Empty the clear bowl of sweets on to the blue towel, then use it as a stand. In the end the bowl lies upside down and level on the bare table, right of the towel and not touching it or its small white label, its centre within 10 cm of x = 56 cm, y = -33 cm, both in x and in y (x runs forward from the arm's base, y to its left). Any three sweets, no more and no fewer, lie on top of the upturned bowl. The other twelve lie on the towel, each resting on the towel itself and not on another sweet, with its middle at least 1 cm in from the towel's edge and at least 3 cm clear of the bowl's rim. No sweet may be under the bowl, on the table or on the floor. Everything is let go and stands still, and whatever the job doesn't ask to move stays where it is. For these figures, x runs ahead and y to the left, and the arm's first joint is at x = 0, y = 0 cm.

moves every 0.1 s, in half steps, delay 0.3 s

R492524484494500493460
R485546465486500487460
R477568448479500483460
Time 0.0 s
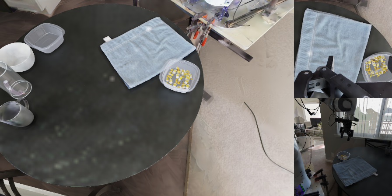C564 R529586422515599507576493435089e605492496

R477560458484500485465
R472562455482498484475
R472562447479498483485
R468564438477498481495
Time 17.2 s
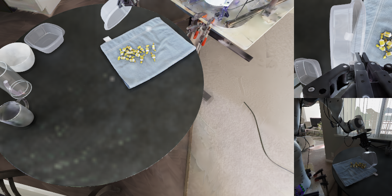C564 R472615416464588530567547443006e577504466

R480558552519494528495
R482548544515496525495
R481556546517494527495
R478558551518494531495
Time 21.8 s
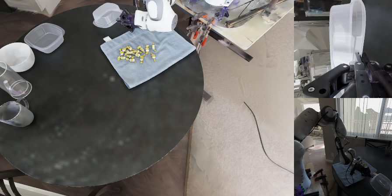C564 R459660453416531545527595485006e566536436

R504534501488500478500
R504542499487500474500
R503540497487500474500
R500536494487500474500
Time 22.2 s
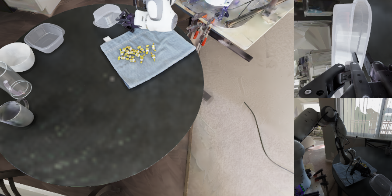C564 R459661453417533545529595484018e566536436

R513526484486498468500
R523516478483498463500
R538496470479498456500
R549480467477498450500
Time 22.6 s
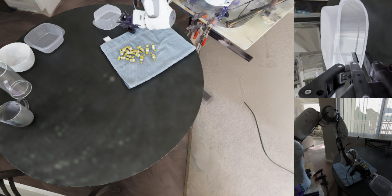C564 R459667454421542544537591478018e563535439

R545450448476496446500
R537428427476494444500
R527412409476490444500
R522406400474488445500
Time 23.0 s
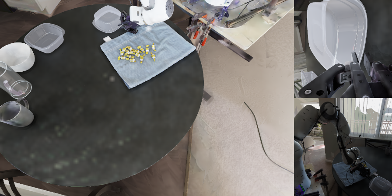C564 R462668450429560538553580471018e561529445

R522406400474486445500
R522410400474484445500
R519412402474484447500
R513412404477484448500
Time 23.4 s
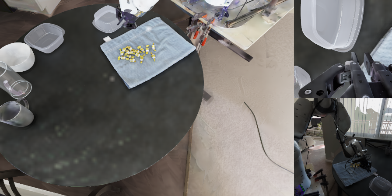C564 R464656437447580529571560464018e561518458

R508414399477484448500
R502416394477484448500
R499418391477484448500
R497420387475484449500
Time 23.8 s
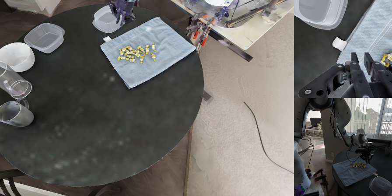C564 R467642423469594516586534463018e561511469

R492452411480488462500
R486484437483492475500
R488512460488496486500
R491524471491498490500
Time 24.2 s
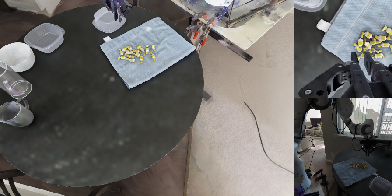C564 R468628411490599507593512465018e560511473

R494520477492498492500
R494512477492498492500
R493506481494498493500
R495502489
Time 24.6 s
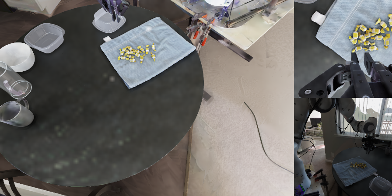C564 R467625406497600503594504467018e557513472

R497502495
hold
hold
hold
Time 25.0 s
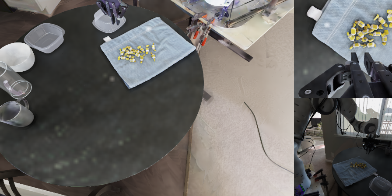C564 R467626404501600500595500468018e555515471

hold
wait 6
R504528501500500502512
R509558502500502502512
R508578500500502502509
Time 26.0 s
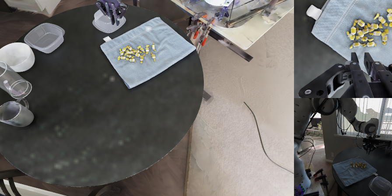C564 R466627403501600500595499468018e554516471

R506596499
R501602496500502506500
R497596497500504508500
R493570498500504508500
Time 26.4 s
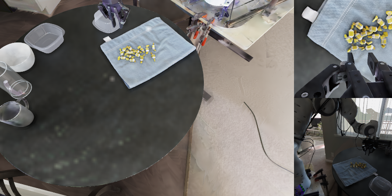C564 R469632404503600500595497468030e553517471

R491558498502504510500
R491548498502502510500
R491544498503502512500
R492542500503502512500
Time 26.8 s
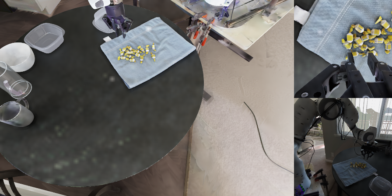C564 R470645404505600499595495468030e549522469

R492538500503504512500
R490534500503504512500
R490530500503504512500
R490528500505502511500
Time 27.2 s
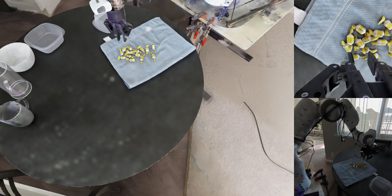C564 R471651403505600499595495468030e548524468

R492528502504502509500
R492526500504502509500
R490520500503504512500
R487516499503504512500
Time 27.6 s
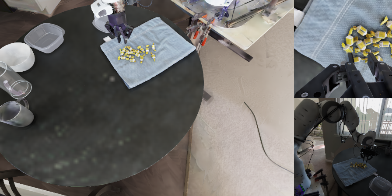C564 R471654403505600499595495468030e547526468

R487512499503502512500
R488510501503502512500
R488510501503502512500
R490510500502502510500
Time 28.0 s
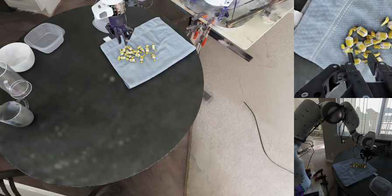C564 R471655403505600499594495468030e546526467

R494510501504502507500
R498506500
hold
hold
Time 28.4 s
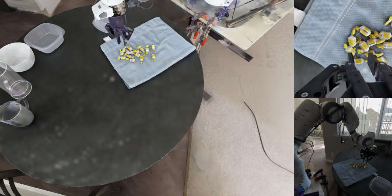C564 R470656403502600499594498467030e546526467

hold
hold
hold
hold
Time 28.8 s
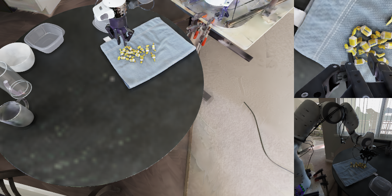C564 R470657403500600500594500467030e547527466

hold
R502520516500500500494
R503538528500500500494
R503550536
R503542528
R500540516
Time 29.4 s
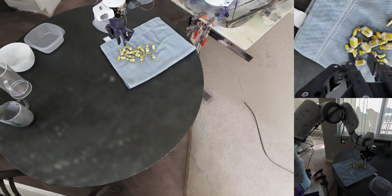C564 R470658404500600501594500466026e547527466

R500536506
R499534502
R498532500
R498528500
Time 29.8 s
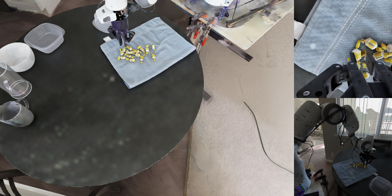C564 R470664408500600501594501466024e545528466

R496526499
R496524499
R494524500
R493522498
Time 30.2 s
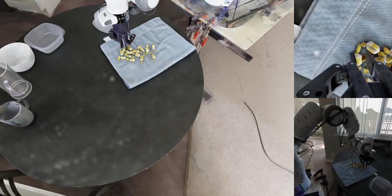C564 R471668409500600501594501466024e544530466

R493516498
R493510496
R491506496
R491504496
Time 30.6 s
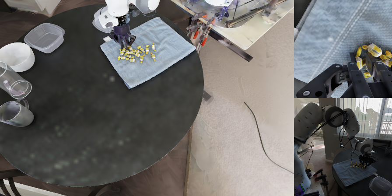C564 R471671409500600501594500466024e543532465

R491504496
R491504496
R493504496
R493504498
R496504499
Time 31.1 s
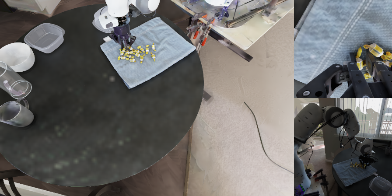C564 R471671409500600501594500466024e543532465

hold
hold
hold
hold
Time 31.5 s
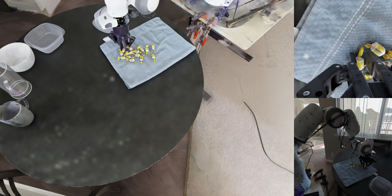C564 R470671408500600501594501466024e543533465

hold
hold
hold
hold
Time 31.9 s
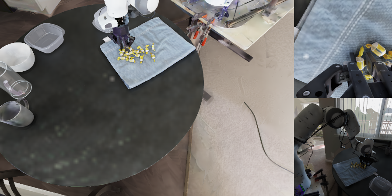C564 R470672408499600500594501467024e543533465

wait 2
R503498497
R503498497
R503498497500500498477
R503498497500500498477
R503496497500500498480
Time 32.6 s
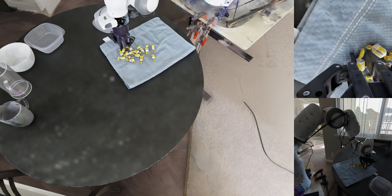C564 R470672409500600500594501467024e542533465

R503496497500502498488
R501462498500502498488
R502428500500502500488
R483402521500508498490
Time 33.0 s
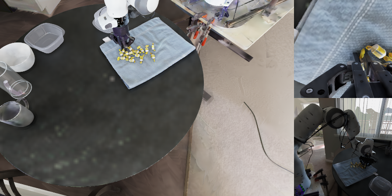C564 R470672409500600500594500467013e542533465

R468386543500514498490
R456382563500518498490
R452388570500520498490
R453394569497522497490
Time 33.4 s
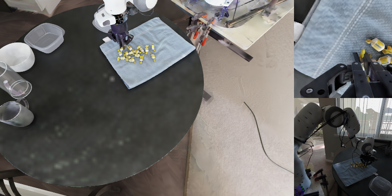C564 R467666408499600500594501466013e543531466

R454398565497522497490
R474426544499516496490
R492452525499508496490
R506476509
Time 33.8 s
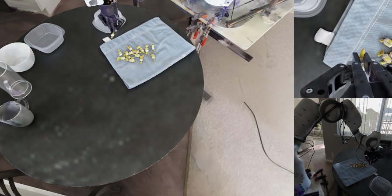C564 R458651418499600501590501457013e545525472

R513488501
R513490501
R513490501
R511488501
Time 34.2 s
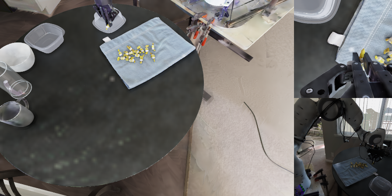C564 R454644423499600501588501453013e546523474

R509488502
R507490502
R505494505
R505500505
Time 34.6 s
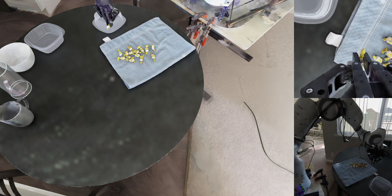C564 R455644422501600500588499452013e546523474

R505502505
R503504505
hold
hold
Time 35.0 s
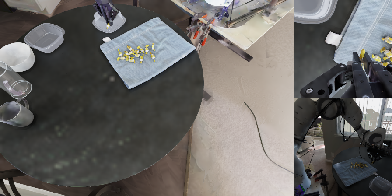C564 R455643422501600500588499452013e547522474

hold
R497500497
R497500497
R497500497
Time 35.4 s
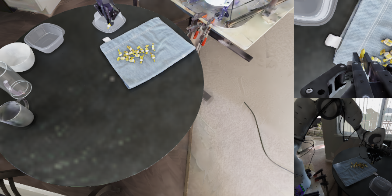C564 R456643423501600500588499452013e547521474

R497500497
R497500497
R497500497
hold
R490504527
R483510556
R480512577
R478514592
R479514598
R482512591
R481512589
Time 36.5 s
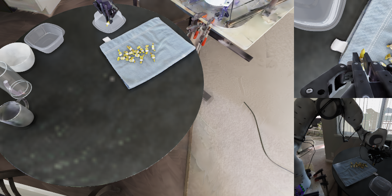C564 R454644430500600501588500453013e547521476

R483512589
R482510585
R483512587
R481512587
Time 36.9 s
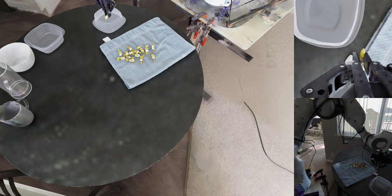C564 R450646444500600501588500452013e546521481

R482512583
R480514585
R479516582
R481518573
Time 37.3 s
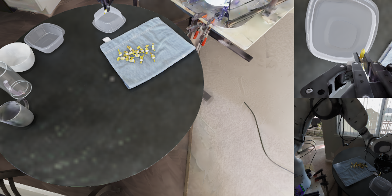C564 R447648458501600501588500452013e545521486

R483518556
R486530534
R487540516
R489546507
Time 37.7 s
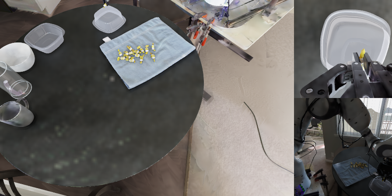C564 R444648471501600501588500452013e544521490

R490546502
R489542505
R487538505
R487534505
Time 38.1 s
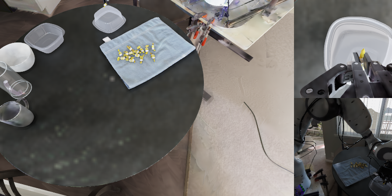C564 R444651474501600501588500452013e543522491

R487534505
R487530505
R486526503
R486520503
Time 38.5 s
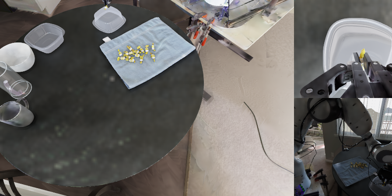C564 R444655474501600501588500452013e542524491

R486518501
R484516502
R486516501
R486514501
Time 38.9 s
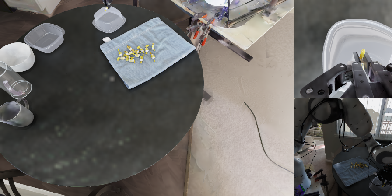C564 R444656475501600501588500452013e541525491

R487510499
R489506499
R493502496
R497498497
R501498498
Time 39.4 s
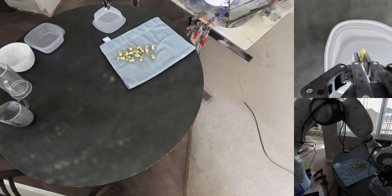C564 R443658476500600500588500452013e540526492

R504498499
R504498501
R504498501
R505498503
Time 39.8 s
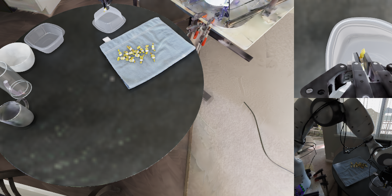C564 R442658475500600500588500452013e539527492

R505498503
R505498503
R504498501
R504498501
R504498501500500500517
R504496501500500500517
R504472501500500500517
R504448501500500500507
R519422468500492500500
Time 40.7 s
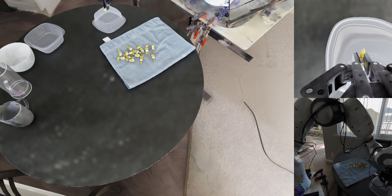C564 R442658475500600499588500452017e539527492

R533402436502484500500
R547410416502478500500
R554426412504476499500
R555448424504478499500
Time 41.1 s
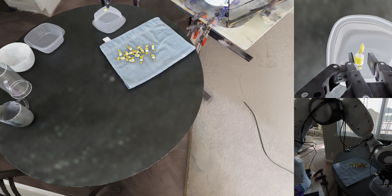C564 R442653473500600499589500454030e541525492

R555476431504478499500
R553498433504478499500
R550512430506476500500
R549518426504476501500
